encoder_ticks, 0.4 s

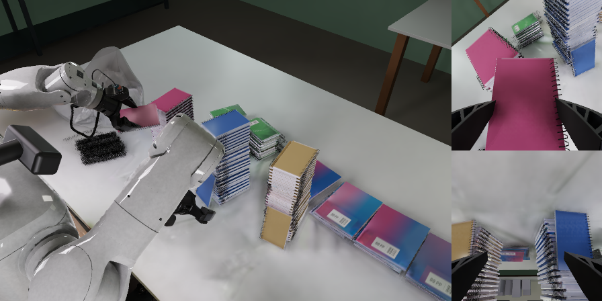R joints 27 -91 -52 -115 -11 39 48, 440 -14 140, 71 -4 -71, 5 100 -1, 89. L joints 98 1 -107 -129 -82 59 10, 445 290 301, 67 -8 -73, -49 -79 -36, 80. Camera -70 -608 1038, 54 52 -66, 70 -72 -1
2357,1014,1462,742,1918,2494,2596,89,3167,2061,834,582,1110,2722,2160,80

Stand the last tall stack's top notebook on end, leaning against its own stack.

2357,1014,1462,742,1918,2494,2596,90,2907,2144,1139,568,1129,2628,2119,77
